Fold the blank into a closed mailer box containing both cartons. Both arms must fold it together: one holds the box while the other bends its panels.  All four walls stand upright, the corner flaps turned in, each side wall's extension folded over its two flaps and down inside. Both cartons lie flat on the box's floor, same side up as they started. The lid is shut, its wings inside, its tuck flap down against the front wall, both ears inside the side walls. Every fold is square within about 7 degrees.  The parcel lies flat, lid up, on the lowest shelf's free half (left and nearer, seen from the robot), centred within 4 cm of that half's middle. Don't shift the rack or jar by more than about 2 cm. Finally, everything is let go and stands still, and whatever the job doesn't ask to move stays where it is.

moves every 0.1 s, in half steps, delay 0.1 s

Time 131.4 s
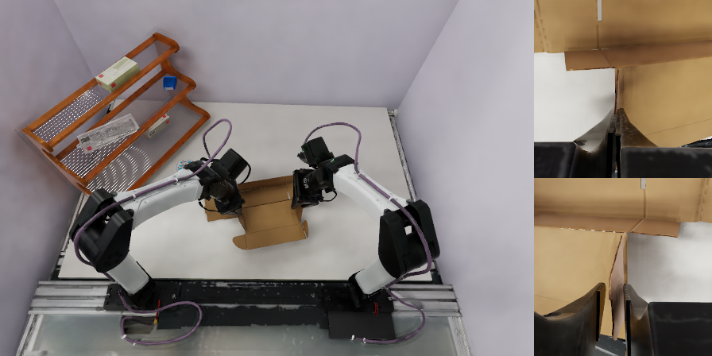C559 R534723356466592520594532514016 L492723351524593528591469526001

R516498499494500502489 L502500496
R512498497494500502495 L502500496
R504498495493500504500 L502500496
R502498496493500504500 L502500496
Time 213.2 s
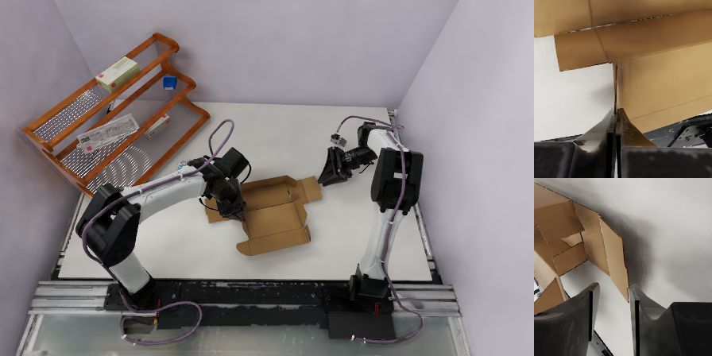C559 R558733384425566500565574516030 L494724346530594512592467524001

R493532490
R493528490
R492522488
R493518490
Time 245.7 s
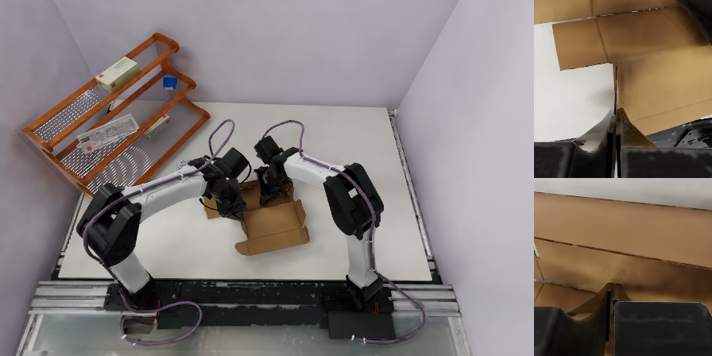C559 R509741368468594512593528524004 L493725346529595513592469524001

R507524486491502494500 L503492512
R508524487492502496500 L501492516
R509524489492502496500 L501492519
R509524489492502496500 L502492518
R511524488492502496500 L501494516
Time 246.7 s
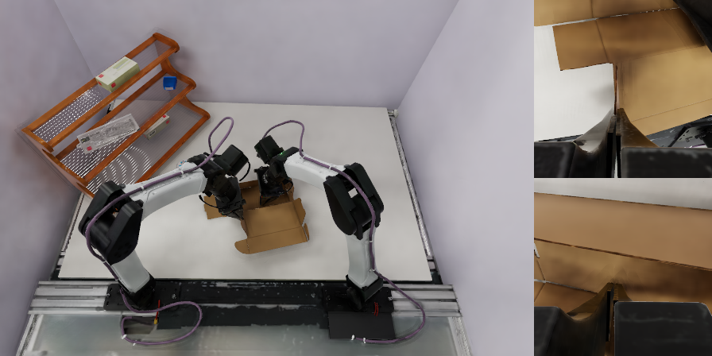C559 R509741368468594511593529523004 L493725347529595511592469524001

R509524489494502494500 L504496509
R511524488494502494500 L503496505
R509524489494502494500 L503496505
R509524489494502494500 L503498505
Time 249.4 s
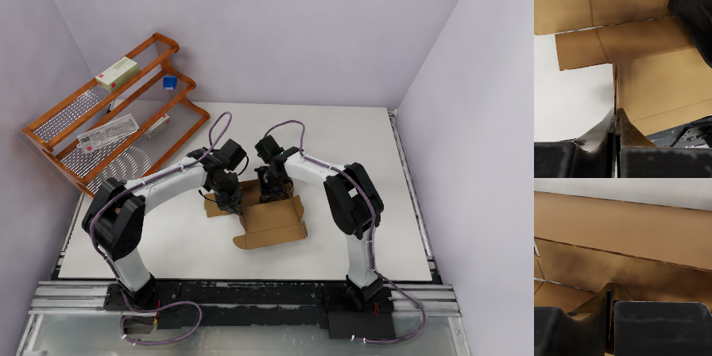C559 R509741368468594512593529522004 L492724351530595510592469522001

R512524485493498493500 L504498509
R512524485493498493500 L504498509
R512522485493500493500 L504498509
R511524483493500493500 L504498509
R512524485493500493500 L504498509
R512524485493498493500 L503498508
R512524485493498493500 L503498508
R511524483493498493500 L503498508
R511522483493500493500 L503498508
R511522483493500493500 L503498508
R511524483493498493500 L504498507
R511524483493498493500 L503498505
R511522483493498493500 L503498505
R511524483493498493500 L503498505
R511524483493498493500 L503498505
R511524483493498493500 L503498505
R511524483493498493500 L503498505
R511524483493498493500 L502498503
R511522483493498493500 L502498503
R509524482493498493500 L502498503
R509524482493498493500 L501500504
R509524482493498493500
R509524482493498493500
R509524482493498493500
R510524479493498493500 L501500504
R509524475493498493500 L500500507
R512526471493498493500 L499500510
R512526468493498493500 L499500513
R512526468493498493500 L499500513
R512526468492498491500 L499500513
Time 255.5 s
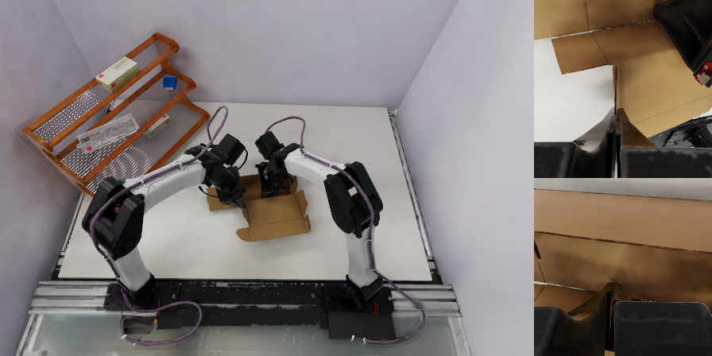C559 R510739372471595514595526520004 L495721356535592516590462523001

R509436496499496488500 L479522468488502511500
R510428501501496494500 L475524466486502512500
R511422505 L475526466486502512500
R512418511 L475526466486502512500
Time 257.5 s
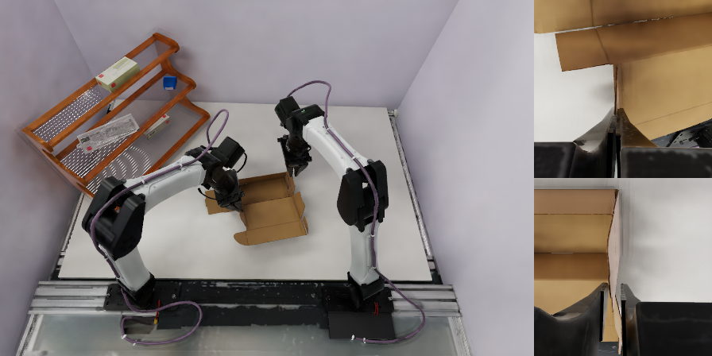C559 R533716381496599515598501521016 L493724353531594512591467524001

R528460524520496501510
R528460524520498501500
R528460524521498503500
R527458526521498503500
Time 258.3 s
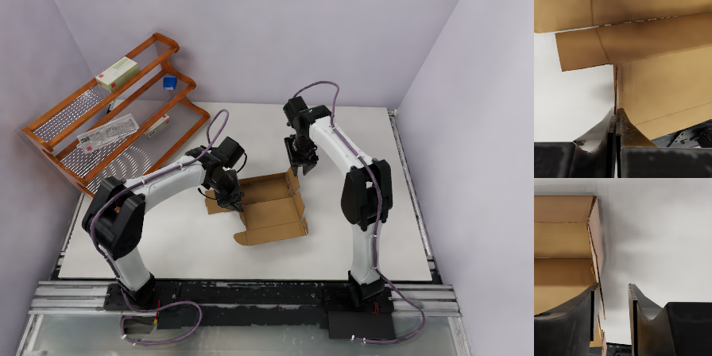C559 R538718383496599515598500522027 L493724353531594512591467524001

R509454518518498502500
R509454518518498502500
R508454516518498502500
R508456516518498502500
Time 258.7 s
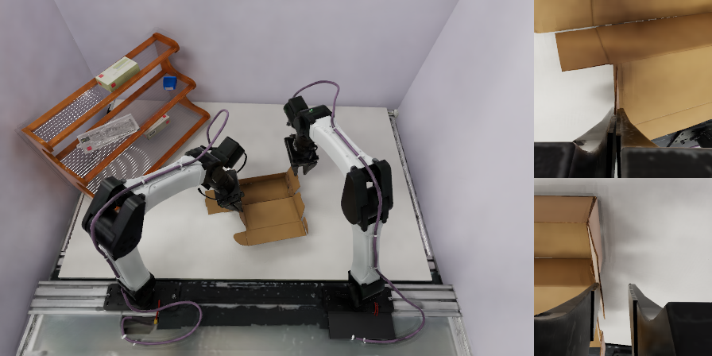C559 R538717384496599516597500522027 L493724353531594512591467524001

R507466514514500503500
R504484509507500500500
R502502506
R499508503
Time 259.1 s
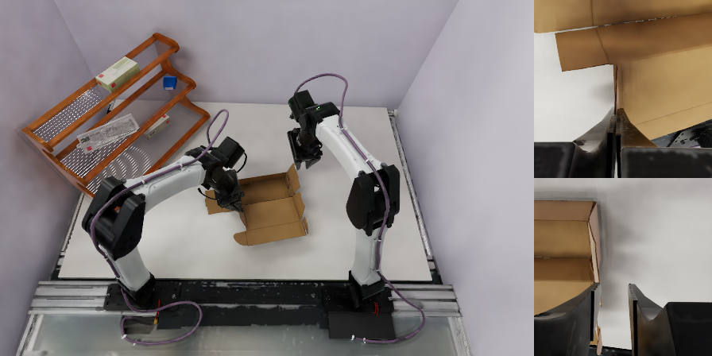C559 R539711385494597524597500523027 L493724353531594512591467524001

R497508502
R497508502
R497508502
R497508502
R497506502
R497504502
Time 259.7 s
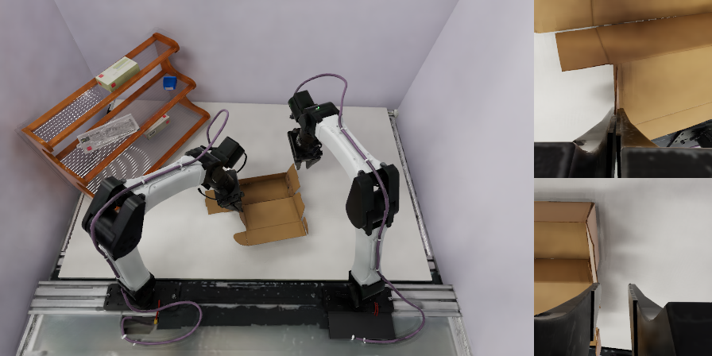C559 R539712386495597523597500523027 L492724353531594512591467524001

hold
hold
hold
hold
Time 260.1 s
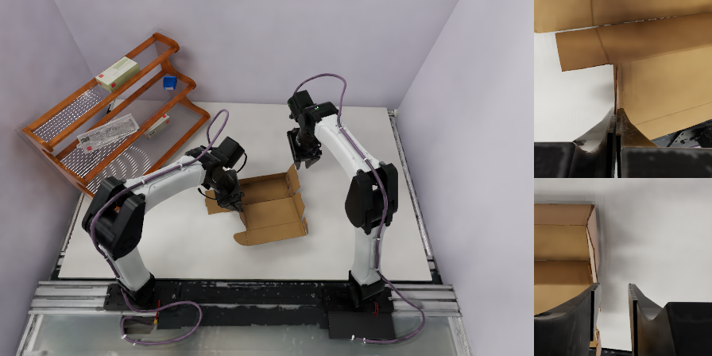C559 R539712386495597523597500523027 L492724353531594512591467524001

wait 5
R476496492 L500500500497500499500
R451492487500502500500 L499500503494500499500
R431492483 L499498503492500498500
R418498478498506501500 L499498506489500498500
R424516476497506499500 L498498508489500498500
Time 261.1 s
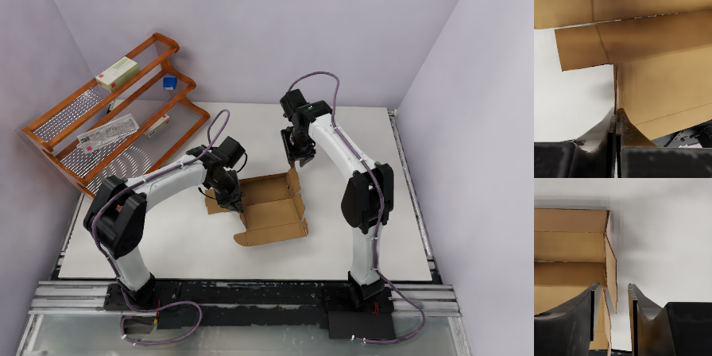C559 R532711386494597525597500524027 L493724352531595508591468524001

R435530478496510498500 L497496514491500497500
R453544483498508497500 L497496517493498497500
R460552490499508498500 L496496519495498496500
R474556498502508499500 L496494519
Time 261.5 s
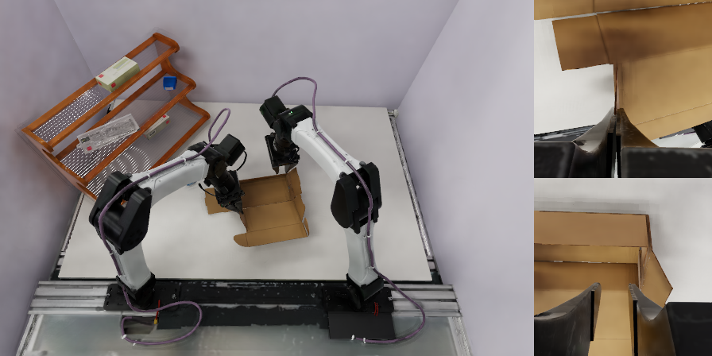C559 R522714382494597523597500523027 L493724351532595500591469527001

R487564502502506499500 L496494519
R494570502 L496494522507498500500
R493570504 L496494522507498500500
R492568506 L496494522507498500500
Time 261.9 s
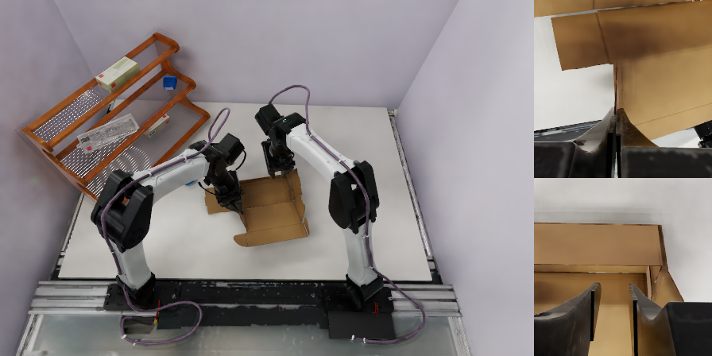C559 R521721382495597522598500522027 L493724351533594498591469528001

R492566506 L497494521507498500500
R492550503 L498494518509498499500
R492534503 L502494513506500498500
R494520502 L506494508506500498500
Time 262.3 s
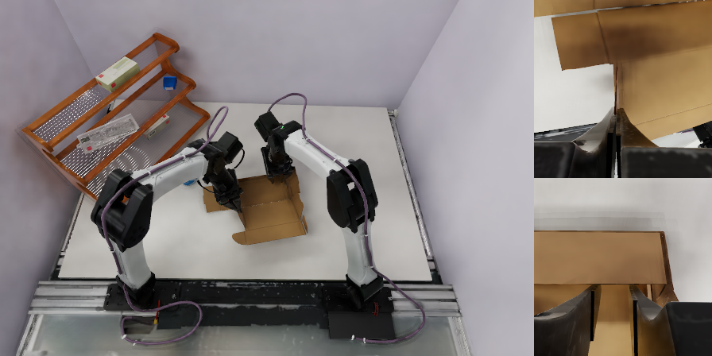C559 R520728382495597523598500522027 L492724352532595499591469528001

R494518506 L506494508506500498500
R494518509 L507494507
R494518513 L508494504
R493512522 L508494504
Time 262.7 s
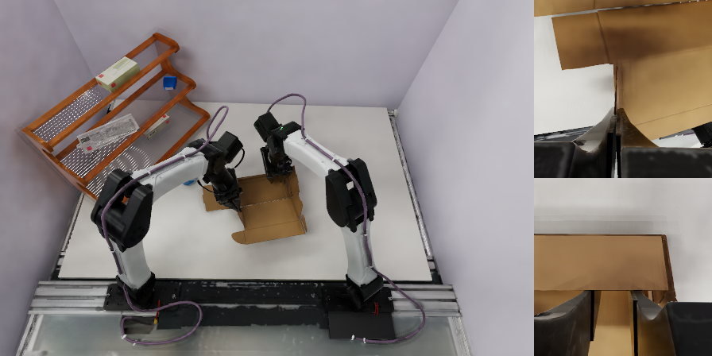C559 R520730383495597523598500522027 L491724353531595500591470528001

R492504524 L508494502
R495500525 L509494499
R498502516 L506494498
R501504512 L505494497
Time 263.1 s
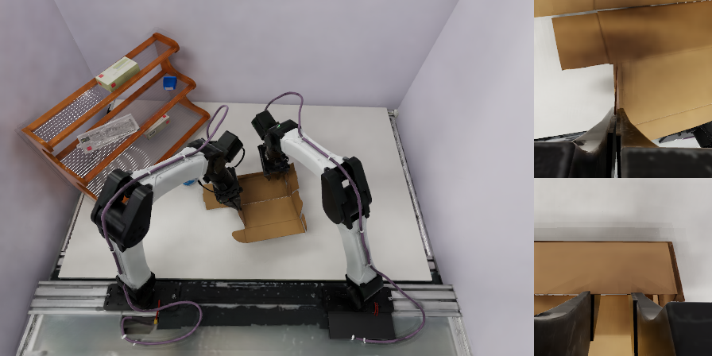C559 R517731387494597524598500522027 L491724354531595502591469527001

R503506512 L506494494
R503504512 L503494493
R506504508 L503494493
R509504503 L503496493
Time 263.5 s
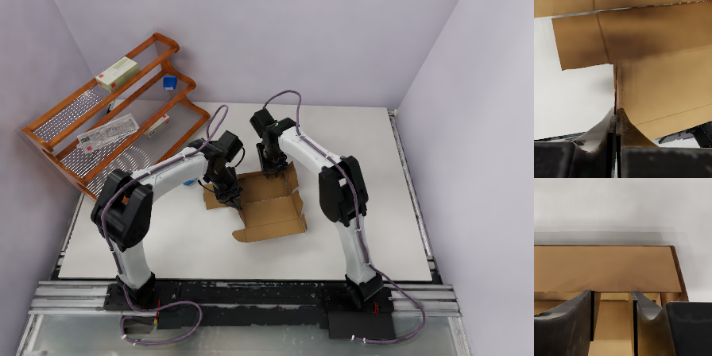C559 R516731388494597524598500522027 L492724355531595503591469527001

R510504501 L503496493
R510502501 L504494495
R510502501 L502496496
R510502501 L502496496
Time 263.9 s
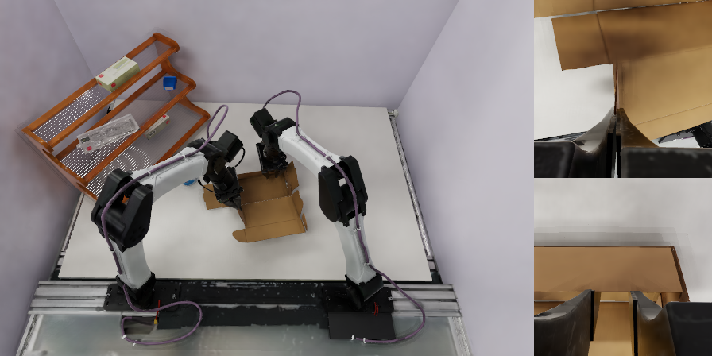C559 R516731388494597524598500522027 L492724355532595502591469527001

R508502502 L501496497
R506502501 L501498497
hold
hold
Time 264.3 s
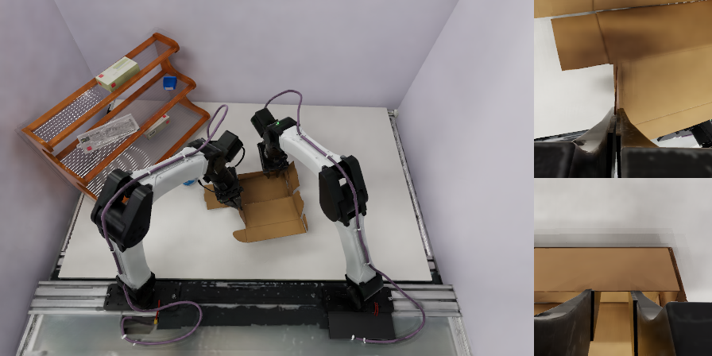C559 R517731389495597524598500521027 L492724354532595502591468527001

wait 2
R497502488498500504494
R495500477498500508494
R490498466496500512490
R485490459498500516494
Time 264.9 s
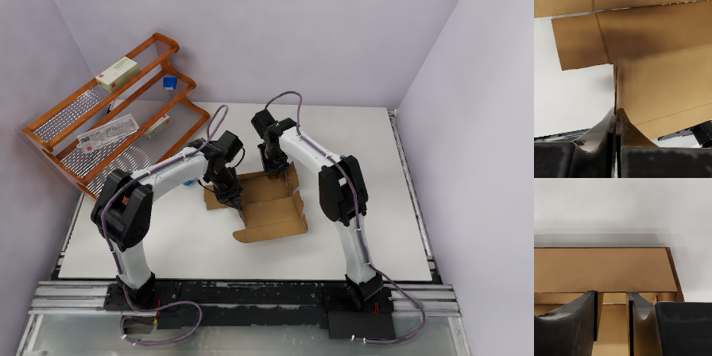C559 R518733387496598522598499521022 L492724354532595501591469527001

R472468466503500522490
R466458470508502526493
R454466470505502533494
R447482468499502539500
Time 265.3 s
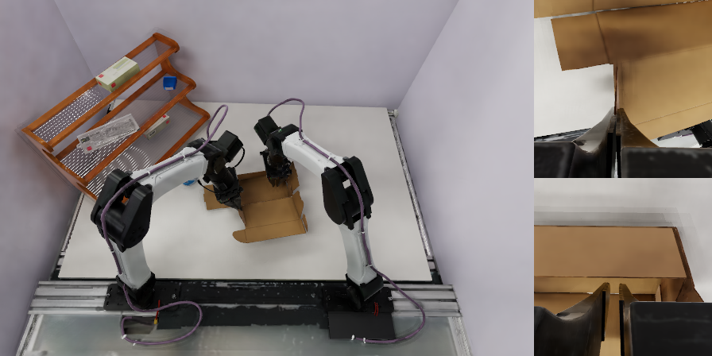C559 R519734382493598519598503521011 L492724354532595502591469527001

R438496464496502541500
R432500463494502545500
R428496464494502545500
R425488466496500548500
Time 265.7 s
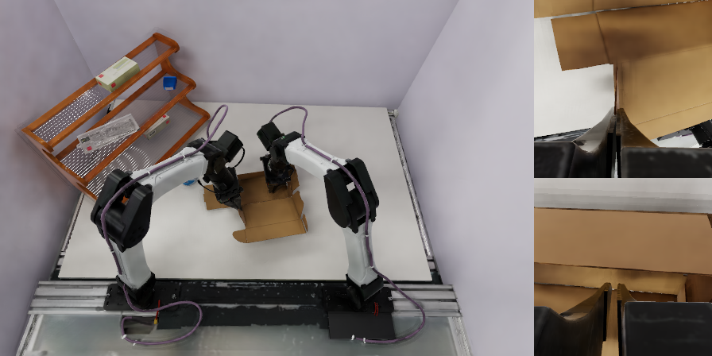C559 R516738377482597515597515519009 L492724354532595502591469527001

R433484475499500539500
R441484479501498531500
R448484484501498523500
R457488483499498517500
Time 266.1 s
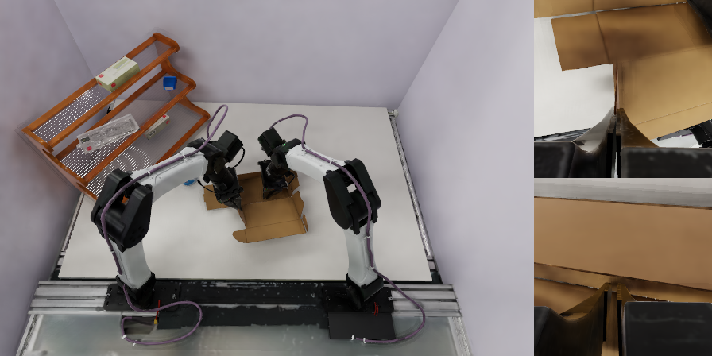C559 R511740374471595512595527518009 L492724354532595502591469527001

R464496478497498514500
R467502476498498511500
R470502477498498511500
R472500480498498511500
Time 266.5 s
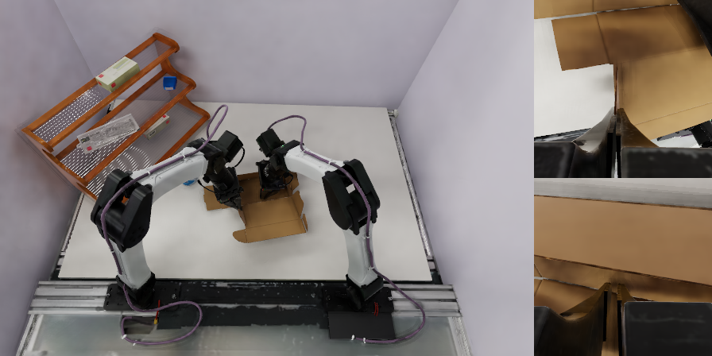C559 R509740373469594512594529519009 L492724354532595502591469528001

R473498474494498509500 L501498497
R476500468489496509500 L501498494
R477504462487496509500 L500498493
R479506454483494507500 L502498492502500499500
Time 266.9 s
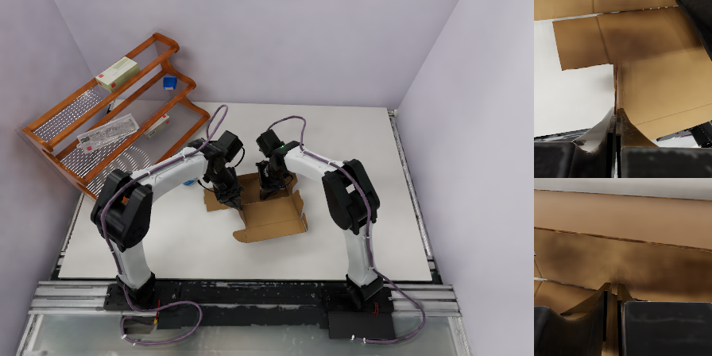C559 R509741373468594512594529519009 L492724354532595502591469528001

R481508450480494506500 L501500490
R485510445478492503500 L502500489504500499500
R486512442475492502500 L503502486
R487512441474490500500 L504504488
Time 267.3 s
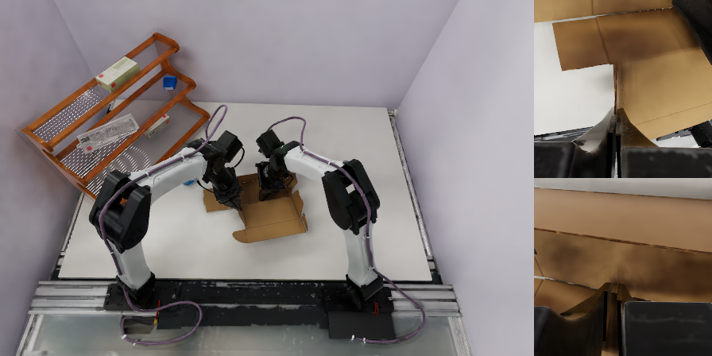C559 R508740371467594509593531519009 L492723353532595502591469528001

R489512443474490500500 L503504491
R490514442473490499500 L504504492506502498500
R491512439473490499500 L504504492506502498500
R492512441473488499500 L506504494506502498500
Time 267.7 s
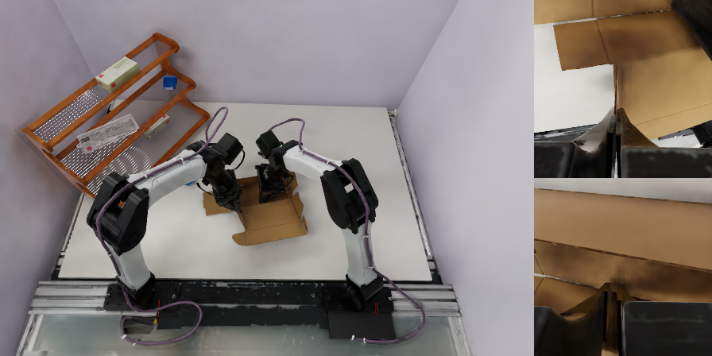C559 R509741369467594503593532518009 L491723351531595502591469528001

R493512442474488498500 L508502497506500498500
R491512443476488499500 L508504497509500499500
R492512441476490499500 L507504496509500499500
R492510441476490499500 L507504496509500499500
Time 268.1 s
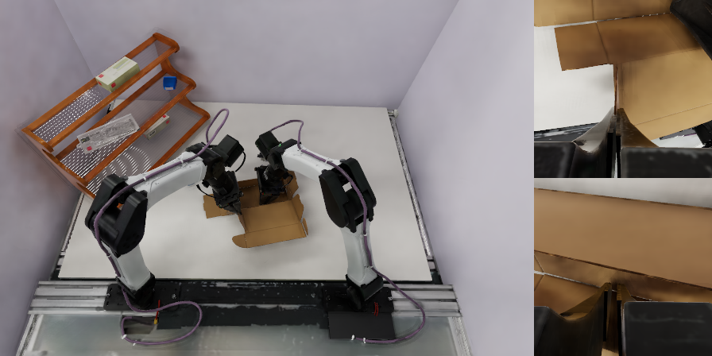C559 R509741366468595497593532518009 L492723350531595503591470528001

R493510442477490498500 L507502500508500497500
R492512445477490498500 L507504503508500497500
R492512448480490499500 L507504503508500497500
R491510453483490499500 L506504506508500497500
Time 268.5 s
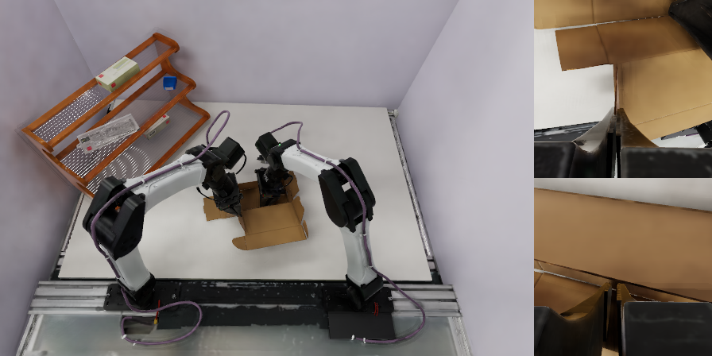C559 R509741364469595492593532517008 L492723348530595503591470527001

R492510455483492499500 L507504507508500497500
R491510458486492500500 L507504507508500497500
R490510459486492500500 L507504507508500497500
R490510463486494500500 L506502508508500497500
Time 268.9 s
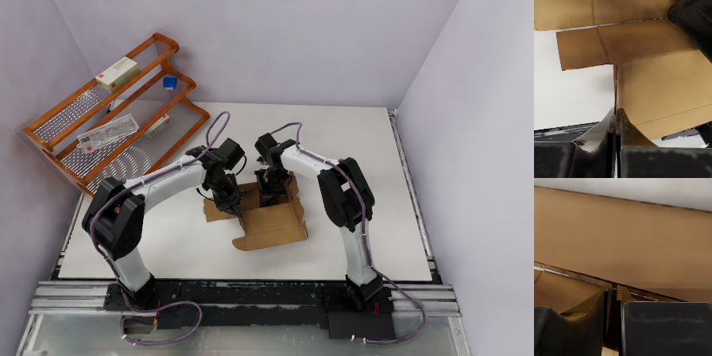C559 R509741362469595490593532518008 L492723348530595504591470527001

R492508469488496501500 L508500512507500496500
R492508474488496501500 L509500513505500497500
R493508476490498499500 L509500511
R493508476490498499500 L509500511
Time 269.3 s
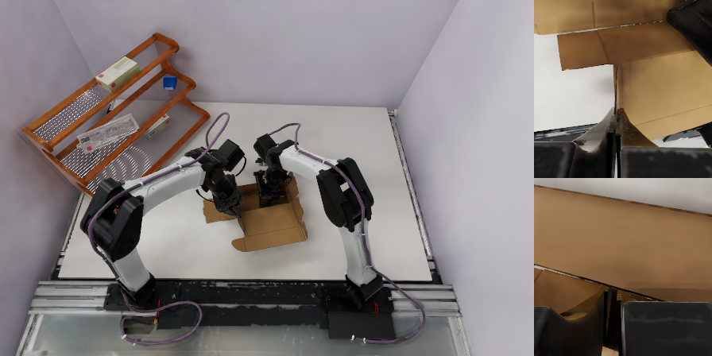C559 R509741362469594489593532519008 L491723348530595505592470527001

R493508476491498501500 L509500511
R493508476491498501500 L509500511
R493508476491498501500 L509500511
R493508476491498501500 L508500509
R493508476491498501500 L508500509
R493508476491498501500 L508500509
R493508476491498501500 L508500509
R493508476491498501500 L508500509
R493508476491498501500 L508500509
R494508473491498501500 L509500511
R495508470491498501500 L508500512
R495508467491498501500 L508500512
R497508466491498501500 L508500512
R497508466491498501500 L508500512
R497508466491498501500 L508500512
R497506473491498501500 L508500509
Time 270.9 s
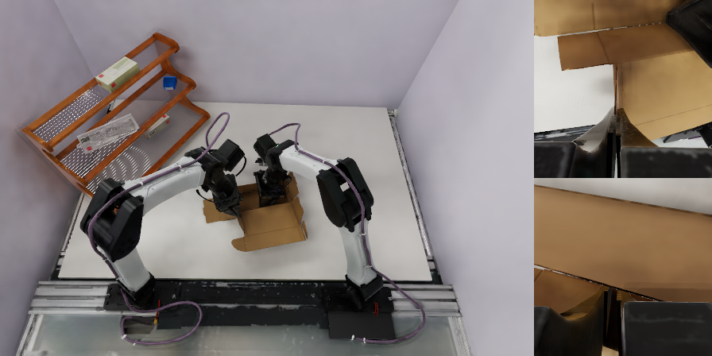C559 R509741362469594489593533519008 L491723348530595505592470526001

R496506483494498502500 L510500508
R496504491 L511500505
R497502499497498502500 L509500503
R497502507499500503500 L510500501
R497500514 L510500501
R498500523502500503500 L510500501
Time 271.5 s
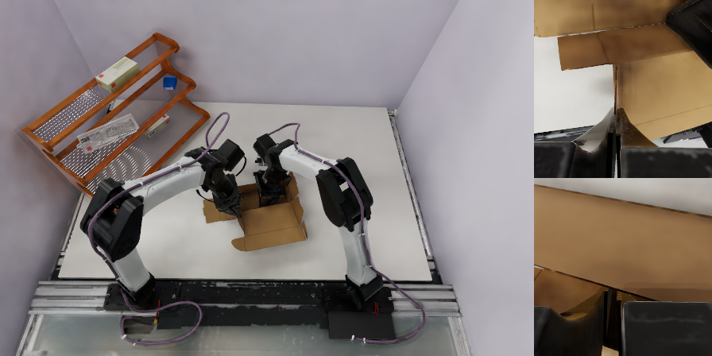C559 R509741362469594488592533520008 L491723348530595506592470526001

R498498530505502504500 L511500498
R503490534514504500500 L511500498
R507482539524508496500 L511500498
R510476544533510492500 L509500496
